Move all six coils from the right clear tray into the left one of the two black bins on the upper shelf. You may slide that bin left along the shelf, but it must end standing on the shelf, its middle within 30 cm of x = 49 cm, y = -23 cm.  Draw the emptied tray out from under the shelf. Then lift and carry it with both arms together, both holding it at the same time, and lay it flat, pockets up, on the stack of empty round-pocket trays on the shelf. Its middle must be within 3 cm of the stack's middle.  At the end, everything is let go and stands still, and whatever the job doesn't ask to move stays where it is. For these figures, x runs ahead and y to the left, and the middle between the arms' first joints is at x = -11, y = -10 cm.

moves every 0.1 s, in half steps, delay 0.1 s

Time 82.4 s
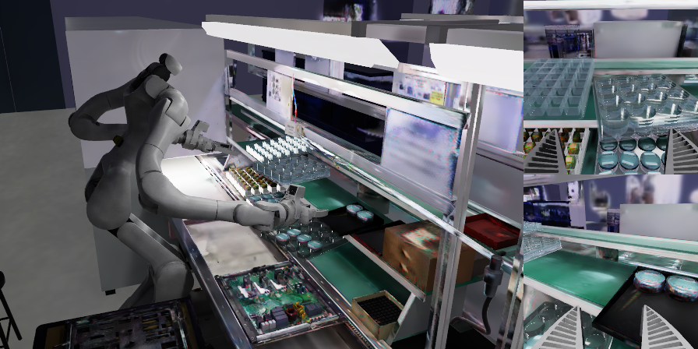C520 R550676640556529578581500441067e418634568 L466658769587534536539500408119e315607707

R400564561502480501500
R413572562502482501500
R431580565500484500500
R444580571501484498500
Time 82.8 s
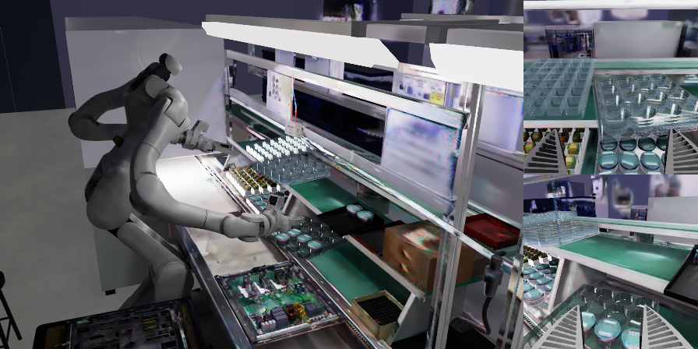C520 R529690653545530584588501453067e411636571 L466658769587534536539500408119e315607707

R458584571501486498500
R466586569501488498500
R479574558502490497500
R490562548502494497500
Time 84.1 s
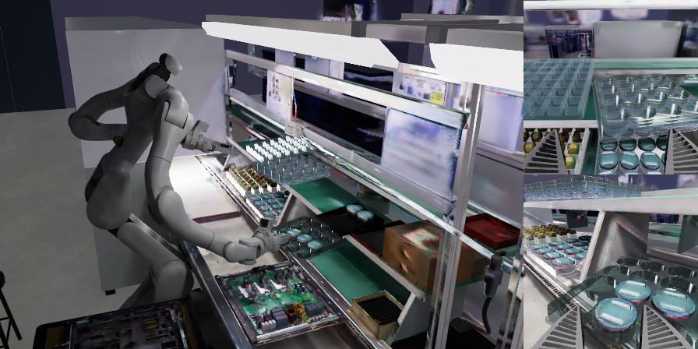C520 R518721676534530589593501464067e419650589 L466658769587534536539500408119e315607707

R512510515
R504506508500500500463
R502502504500500500463
R500502500500500500478
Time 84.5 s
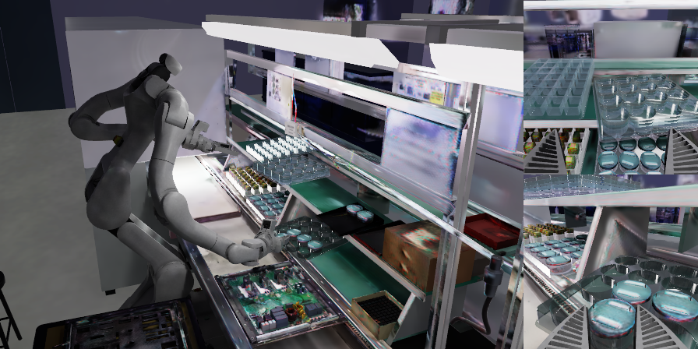C520 R520723679534529589593500464052e422652592 L466658769587534536539500408119e315607707

R500502500500500500478
R500500500500500500478
R500466500
R500430500
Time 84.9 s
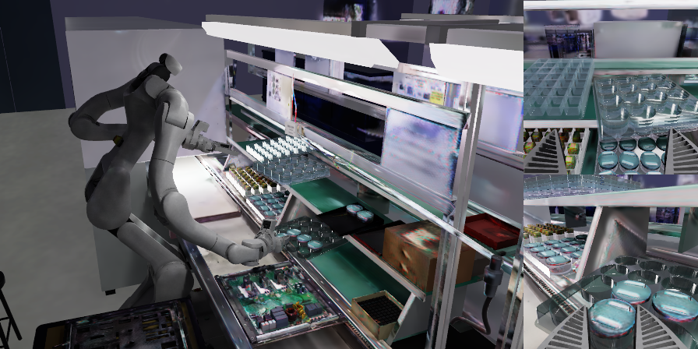C520 R520722680534529589593500464052e421651591 L466658769587534536539500408119e315607707

R513410470500506500490
R519412443502512501490
R523422422501516503490
R522432416501516503490
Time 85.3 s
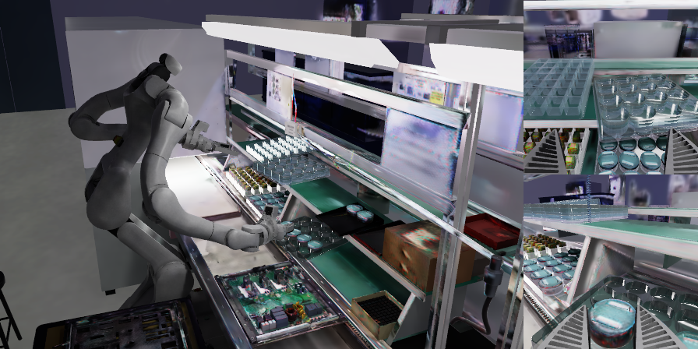C520 R525705672539529587591499459052e415646582 L466658769587534536539500408119e315607707

R525438411499518502490
R528442408499520502490
R530444407501520503490
R532446408501520503490
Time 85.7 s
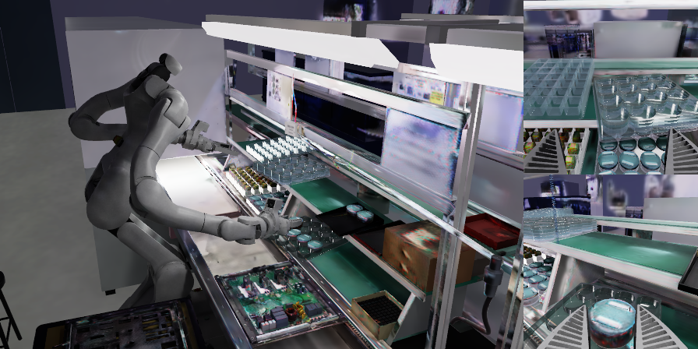C520 R532692654551529581585499447052e409638575 L466658769587534536539500408119e315607707

R539442413501520503490
R541440417501518503490
R548432428502516501490
R553424442502516501490
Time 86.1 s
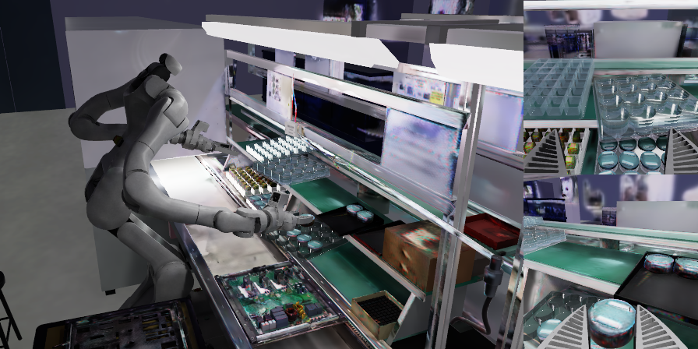C520 R542680636561529573577500436052e406633570 L466658769587534536539500408119e315607707

R532450471502508501490
R506484494
hold
hold
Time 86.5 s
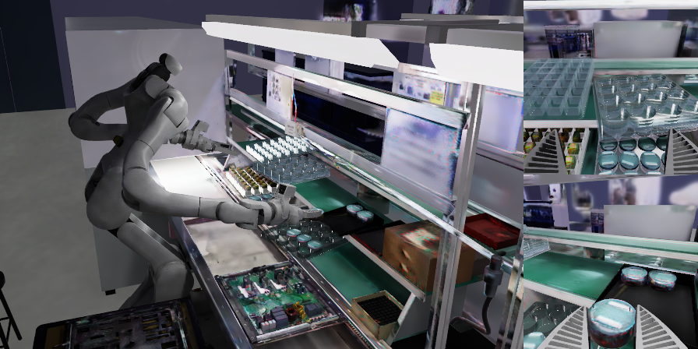C520 R547672630565529570573500432052e407632568 L466658769587534536539500408119e315607707

hold
R546498514
R592500528500496500490
R622496540
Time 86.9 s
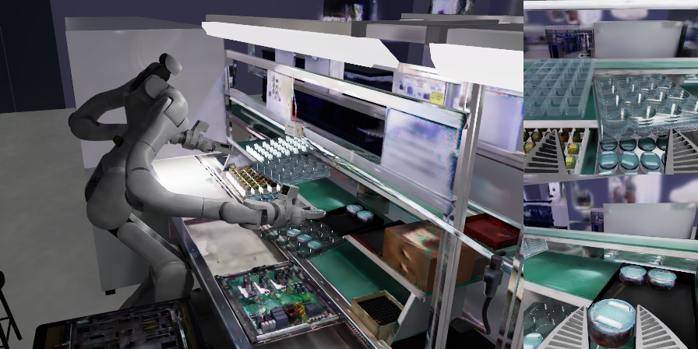C520 R552673632564530571574501432052e412633569 L466658769587534536539500408119e315607707

R632492544
R615498540
R599502535
R560506518
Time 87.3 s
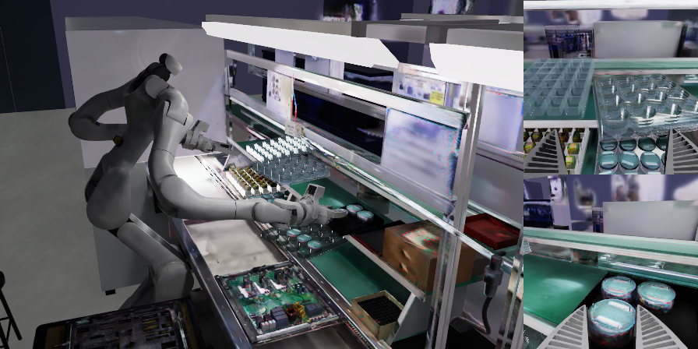C520 R573677640563530572575502434052e433639572 L466658769587534536539500408119e315607707

R528504504
R506504502499498497514
R502498504501498498512
R501498503500498500511
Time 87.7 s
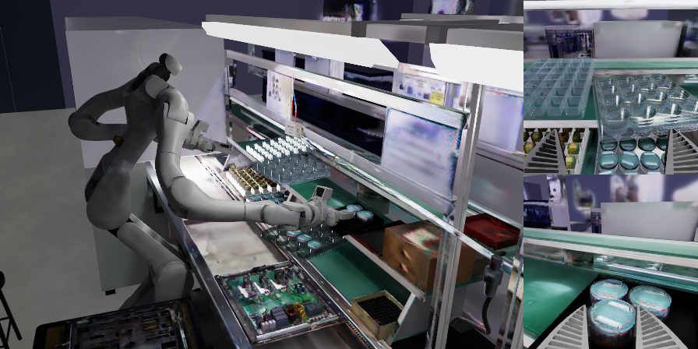C520 R578678641563529572575501434057e439641575 L466658769587534536539500408119e315607707

hold
hold
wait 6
R472484474500500500505
R442464450500500500505
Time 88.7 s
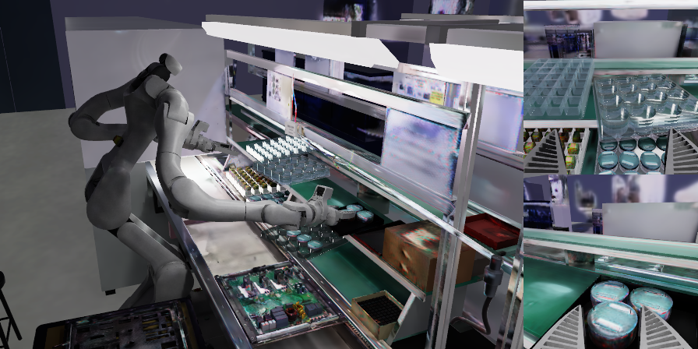C520 R578677641563529572575501434064e438640574 L466658769587534536539500408119e315607707

R399476453500496500500
R370504469499492502500
R365532487501488503500
R370552498501484503500
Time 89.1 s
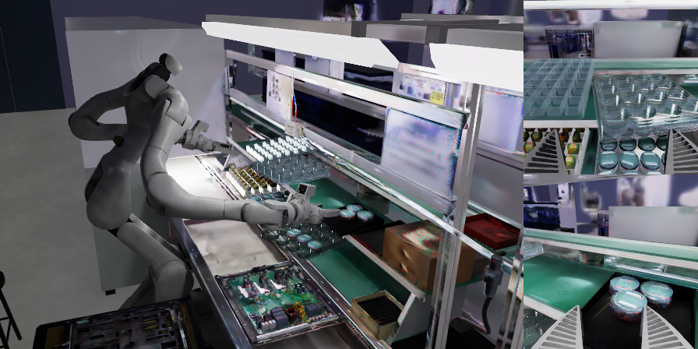C520 R559673634560529575578500437067e424636569 L466658769587534536539500408119e315607707

R400578517499482502500
R426600535500482500500
R470604552501484498500
R506596559501486496500
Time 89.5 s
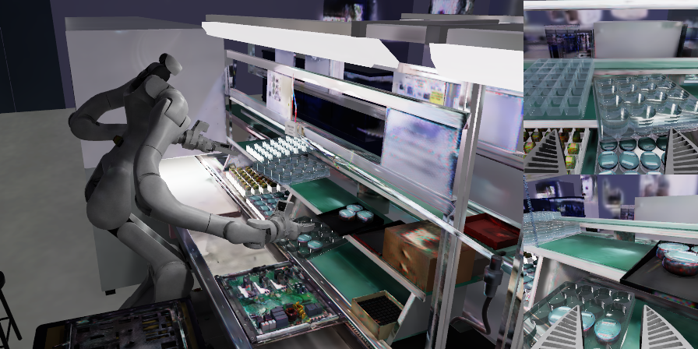C520 R539691639549530582586502448067e417638572 L466658769587534536539500408119e315607707

R541586565501488496500
R561578567501490496500
R568556560502494494500
R568538550502498494500
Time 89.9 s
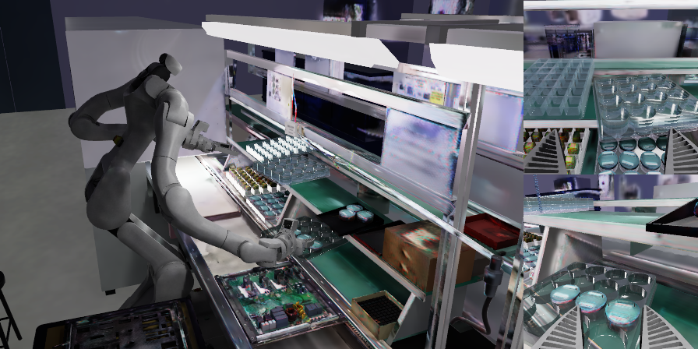C520 R543712652541531586590502456067e431648584 L466658769587534536539500408119e315607707

R543512529
R521494512
R506494502
hold
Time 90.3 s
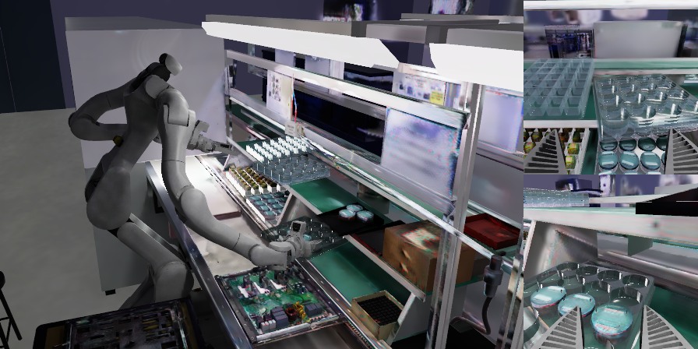C520 R550716657541530586590501457067e440651592 L466658769587534536539500408119e315607707

hold
hold
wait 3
R509522518
R519544537
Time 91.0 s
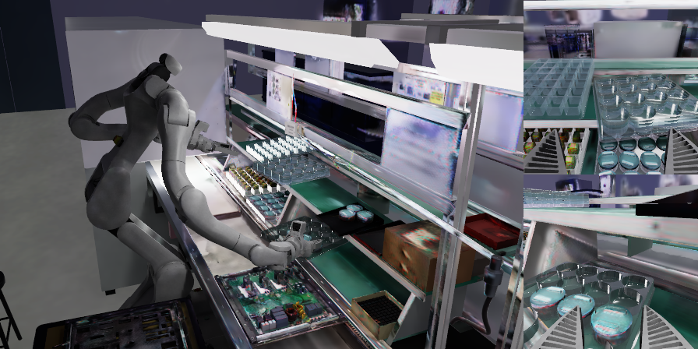C520 R550716657541530586590500457067e441652593 L466658769587534536539500408119e315607707

R520538539502498501500
R518516524
R513508516
R505506511501500498462
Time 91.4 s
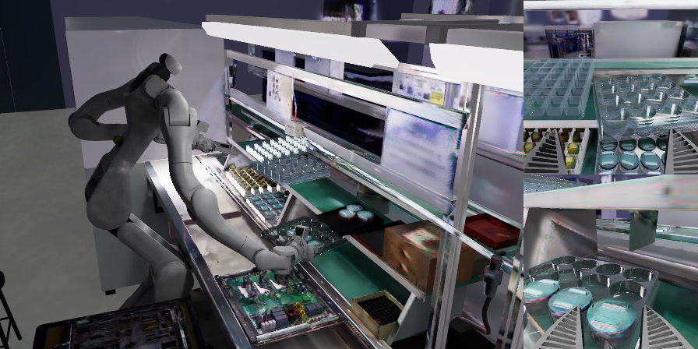C520 R553723663541530587590501457067e448653600 L466658769587534536539500408119e315607707

R501502506501500498462
R501500503500500500478
R499500502500500500478
R499502502500500500478
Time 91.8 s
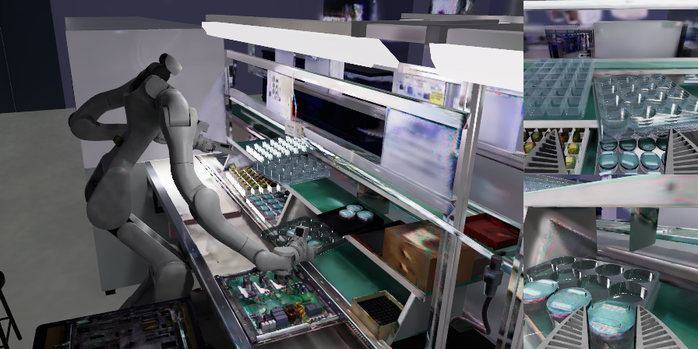C520 R553723664541529587591500457053e449653601 L466658769587534536539500408119e315607707

R500466500
R500430500
R489416462500506500490
R474422430499508502490
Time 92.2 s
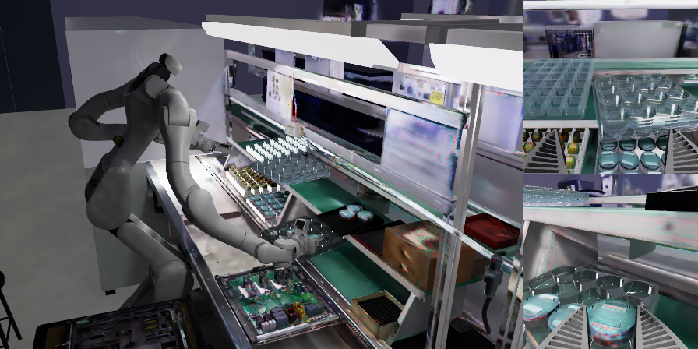C520 R554714664541528587590499457053e443652595 L466658769587534536539500408119e315607707

R464436409499510504490
R463444404499512504490
R470460415499512502490
R474470430499510502490
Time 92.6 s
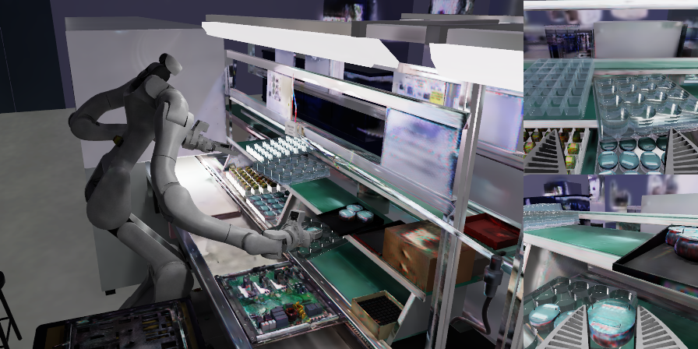C520 R550700647548529583587500450053e429646580 L466658769587534536539500408119e315607707

R481470435501510503490
R489478455501508503490
R491470441501510503490
R494448415502514501490
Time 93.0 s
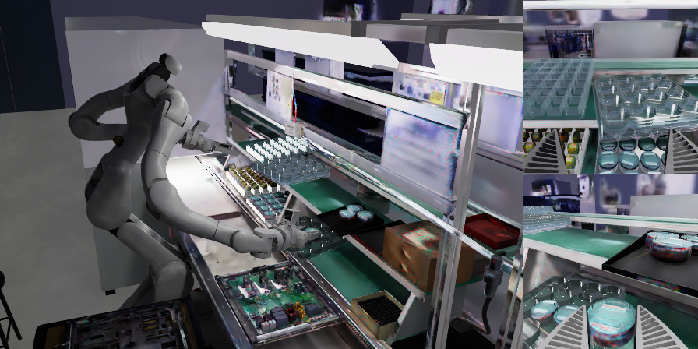C520 R547694635553530580583500445053e421641574 L466658769587534536539500408119e315607707

R503434406500516500490
R507434413501514503490
R528420432502512501490
R542412451502510501490
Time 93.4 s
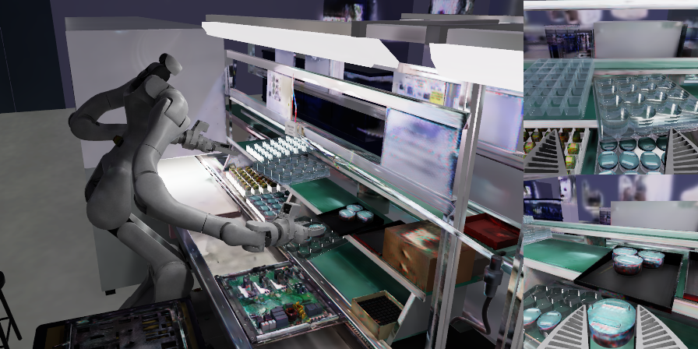C520 R549681617561529574577500436053e416635569 L466658769587534536539500408119e315607707

R528444480
R508482496
hold
hold
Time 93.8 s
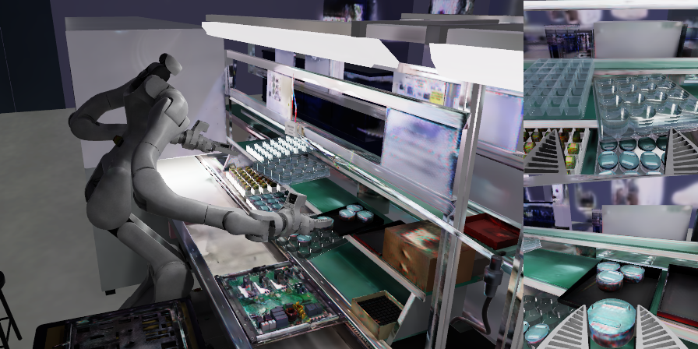C520 R554672613563529572575500434053e417632566 L466658769587534536539500408119e315607707

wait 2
R549500523
R596504547500502500490
R624496558499504497490
R628490556
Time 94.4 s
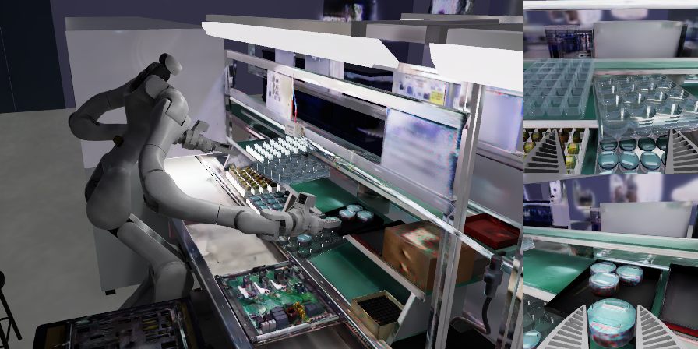C520 R564675619563530571574502433053e426634567 L466658769587534536539500408119e315607707

R612498545
R594502531
R556504513
R527500503
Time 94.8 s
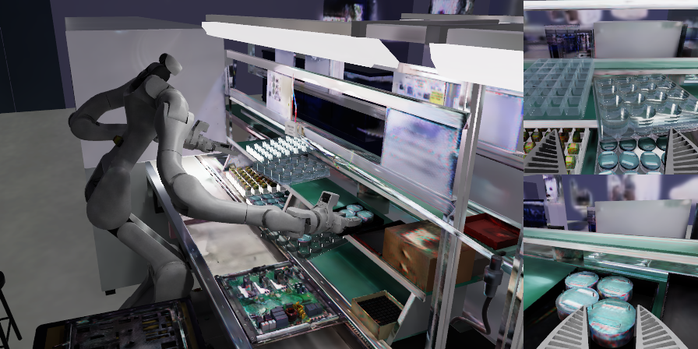C520 R583677627564530571574502432053e443638573 L466658769587534536539500408119e315607707

R506504502499502497514
R502502504498502499512
R501498503498500499510
hold
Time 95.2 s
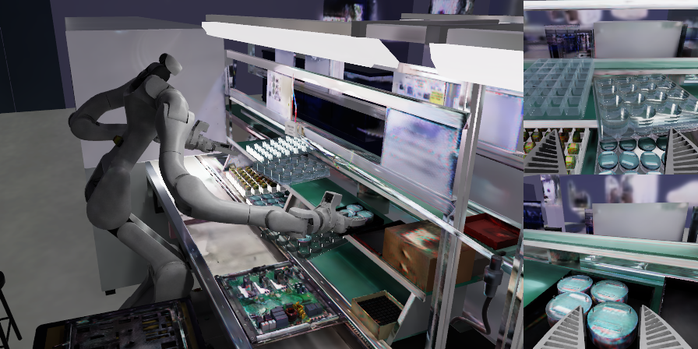C520 R585677627565529570573501432062e445639574 L466658769587534536539500408119e315607707

R499504497
hold
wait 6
R469482477500500500505
R439464455500498500505
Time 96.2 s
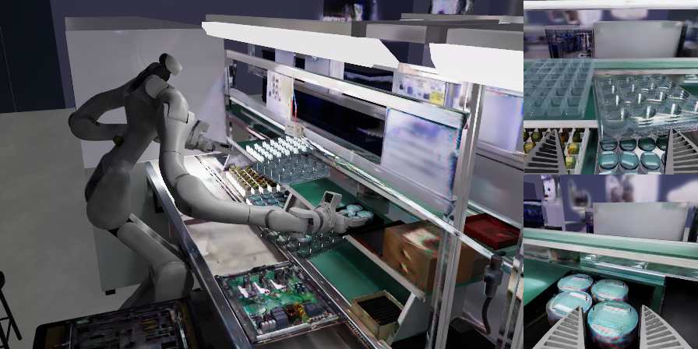C520 R584677626566529570573500432064e443638573 L466658769587534536539500408119e315607707

R395482478501494503500
R367506505502490504500
R358526530502486504500
R365534540501484503500
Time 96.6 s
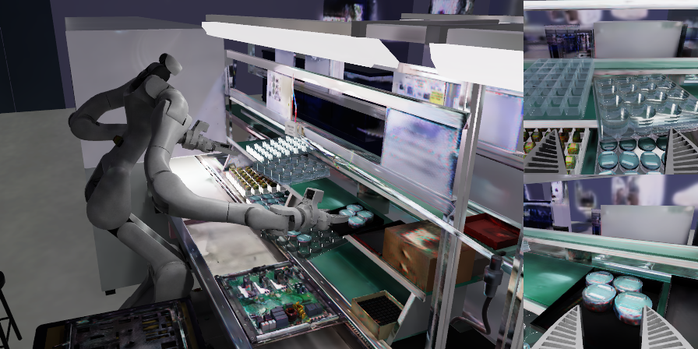C520 R565673623562529573576500435067e428635567 L466658769587534536539500408119e315607707

R385550558501480503500
R403560570502480501500
R426572586501478498500
R446578589501480498500
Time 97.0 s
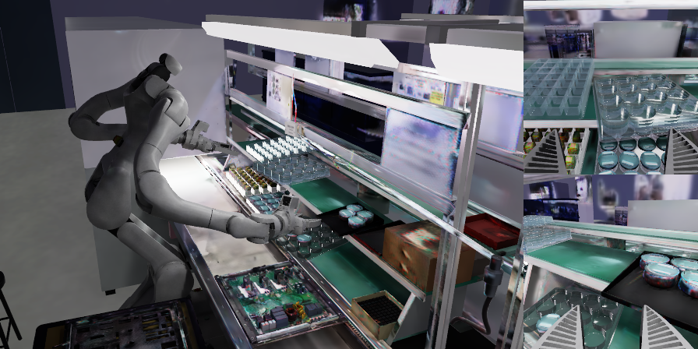C520 R543684635551530581584501446067e418635569 L466658769587534536539500408119e315607707

R476576594501482498500
R492576598502482497500
R511574599502484497500
R527570597502486497500
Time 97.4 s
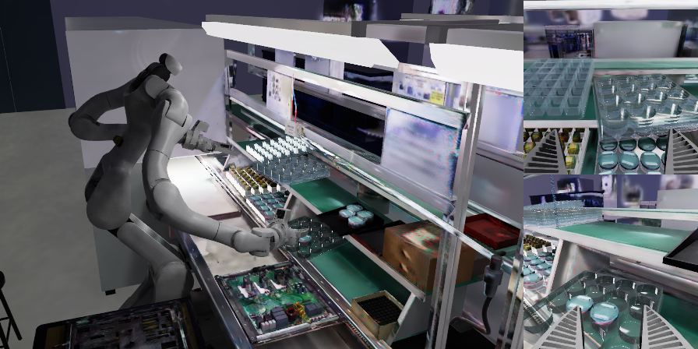C520 R535703653539531587591501458067e423643577 L466658769587534536539500408119e315607707

R536556586503490495500
R540542574505494496500
R528516545
R516496520
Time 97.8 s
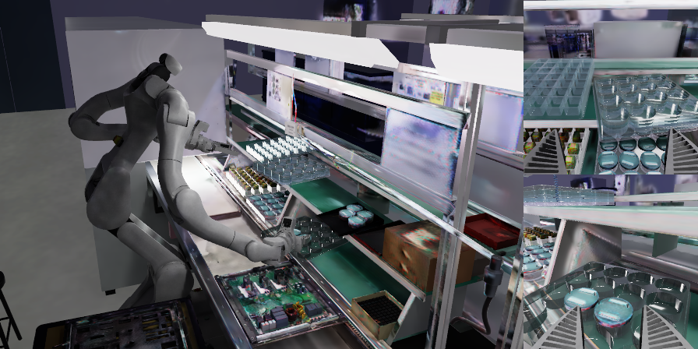C520 R539716668534530589593501464067e435651590 L466658769587534536539500408119e315607707

R504494508
R500496507
R498498506
R498498503
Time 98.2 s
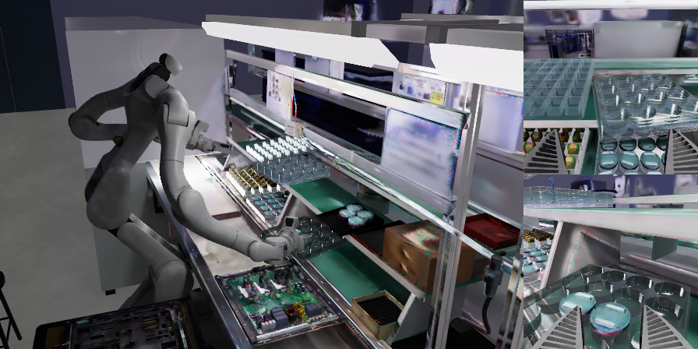C520 R541716669534529589593501464067e437652592 L466658769587534536539500408119e315607707

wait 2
R507520522
R514542540
R521540540
R521518526
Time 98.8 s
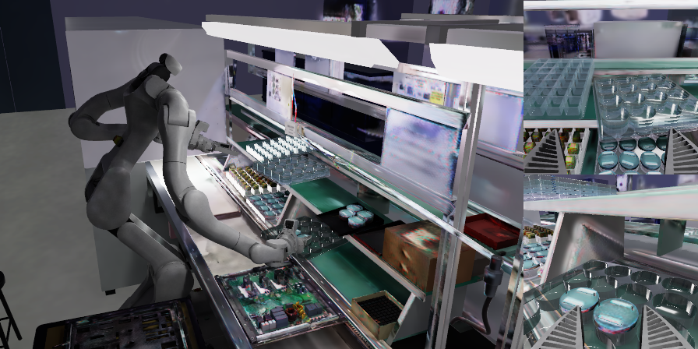C520 R541721674533529590594501465067e440653596 L466658769587534536539500408119e315607707

R514510514
R507506507498500499463
R503504502498500499463
R501502498500500500477
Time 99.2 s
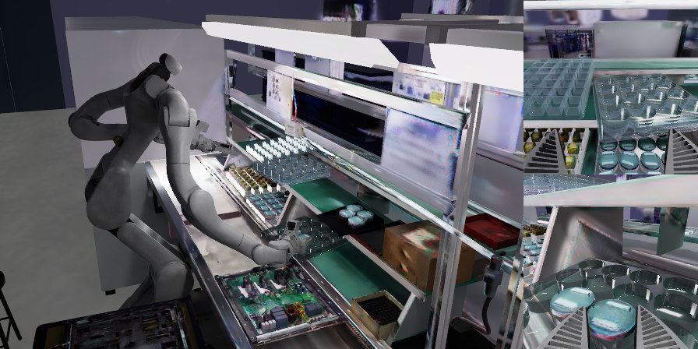C520 R543723677534529590594500465054e443654601 L466658769587534536539500408119e315607707

R501500498500500500477
R501500498500500500477
R501466498
R501430498
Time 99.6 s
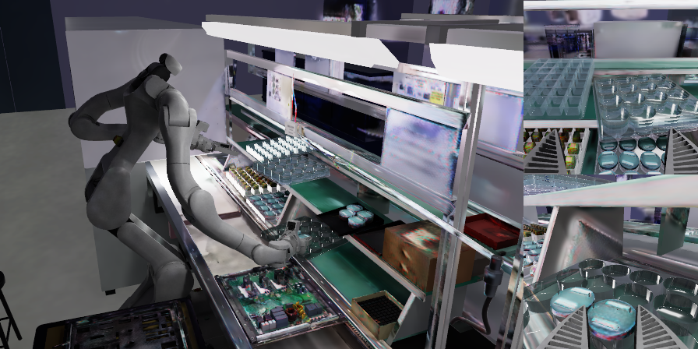C520 R543722678533529590594500465053e442654599 L466658769587534536539500408119e315607707

R494412472502508501490
R482418452501514503490
R471432435498516503490
R467438430499516502490
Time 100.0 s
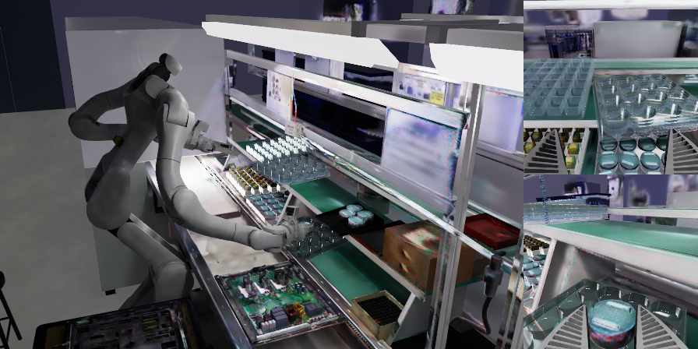C520 R543705672539529587591499459053e431650587 L466658769587534536539500408119e315607707

R470444422501518503490
R471448421499520504490
R476448417499520504490
R479446419501520503490
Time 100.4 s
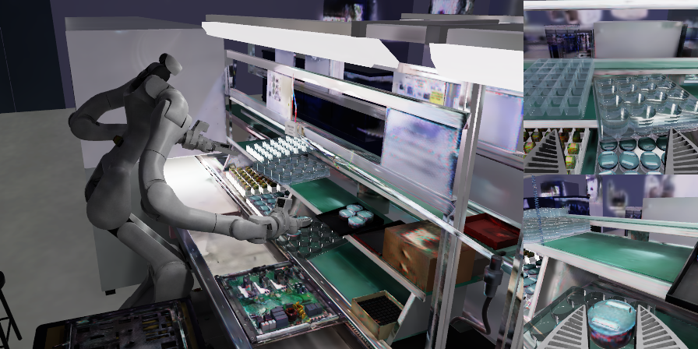C520 R540692657550529581585499447053e416641576 L466658769587534536539500408119e315607707

R491442422501520503490
R500440428501520503490
R518432440501518503490
R531426453501516503490
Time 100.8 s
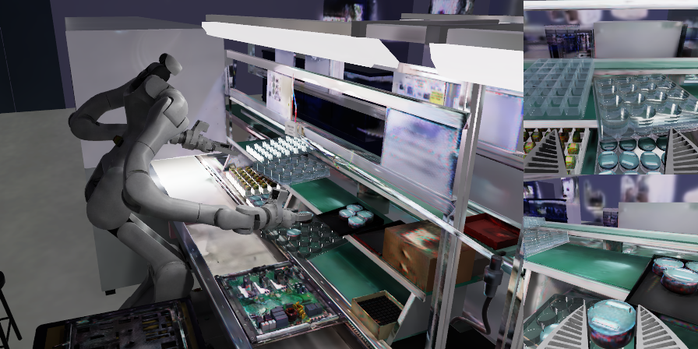C520 R540679642561529573577499436053e405634571 L466658769587534536539500408119e315607707

R521454476502508501490
R503488495e496502502
hold
R502498497
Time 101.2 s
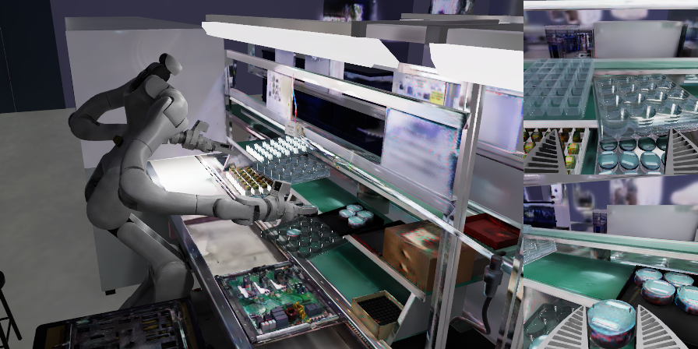C520 R543672638565529571574500432053e404632569 L466658769587534536539500408119e315607707

hold
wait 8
R548504510500498500490
R598510522500494500490
R604514535
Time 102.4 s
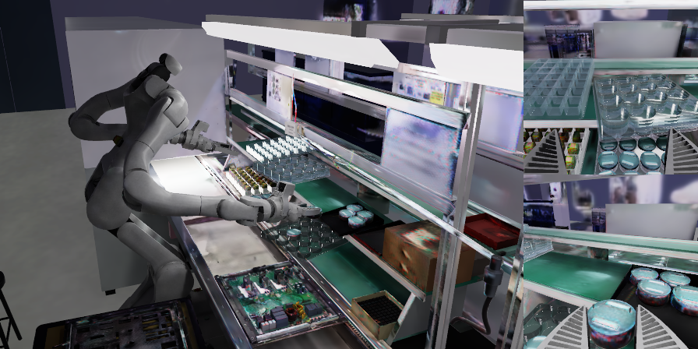C520 R549674638564530571574501433053e409634570 L466658769587534536539500408119e315607707

R591512536
R549514523
R521512509
R502510504498500499514
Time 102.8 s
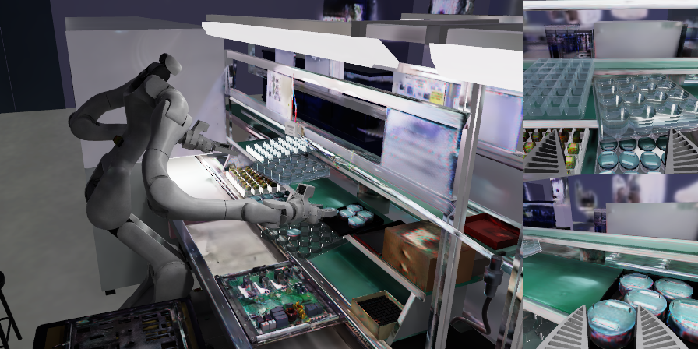C520 R563677643563529572575501434053e425639572 L466658769587534536539500408119e315607707

R499504504500500500511
R498502503500500500509
R497502505
R497502505
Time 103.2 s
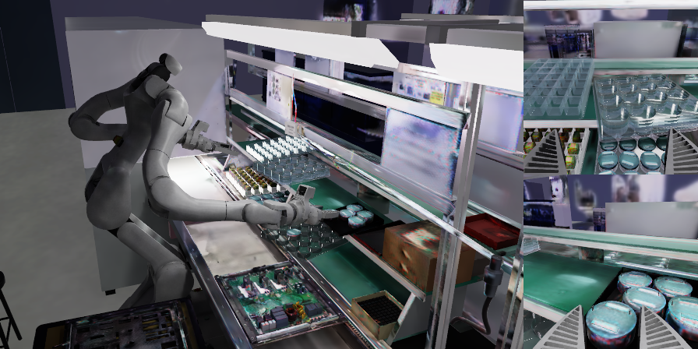C520 R564678643563529572575501434062e425640573 L466658769587534536539500408119e315607707

R497502505
R496504502
R496504502
R496502502
hold
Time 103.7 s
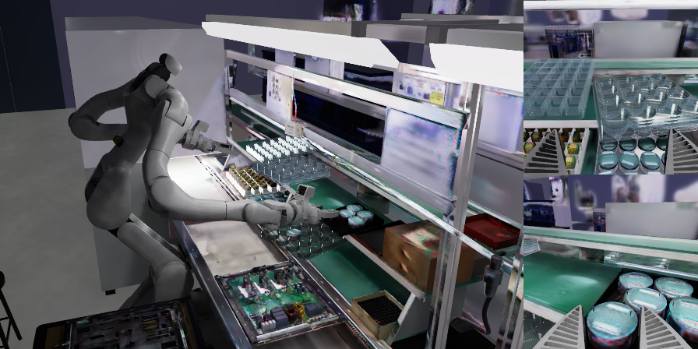C520 R563677643563529572575501434062e425640572 L466658769587534536539500408119e315607707

hold
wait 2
R474484478500498500505
R446468455500498500505
R412486480500492500500
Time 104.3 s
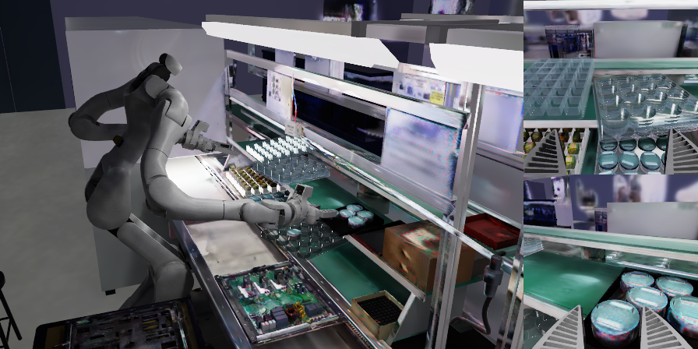C520 R560675640563529572575500434065e422638571 L466658769587534536539500408119e315607707

R385518522502486501500
R396544551500482500500
R415560571499480502500
R440566580500480500500
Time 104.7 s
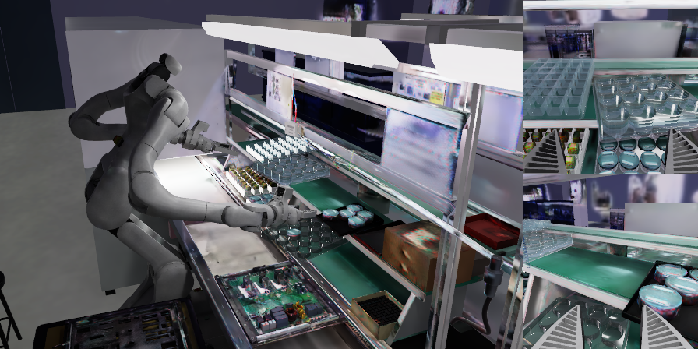C520 R540680647555529578582500443066e411635570 L466658769587534536539500408119e315607707

R457568582501482498500
R478570584501482498500
R489572586501482498500
R502574583499484497500
